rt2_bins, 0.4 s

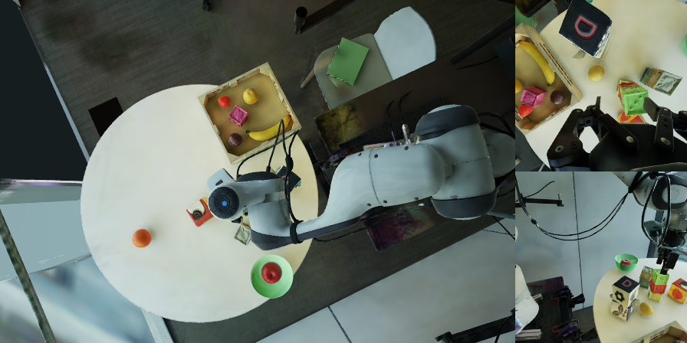R 579 -138 209, -8 3 -100, 51 86 -2, 74. Camera 526 -136 1250, -2 -6 -100, -91 42 0

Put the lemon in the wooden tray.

0 98 105 83 140 146 85 40
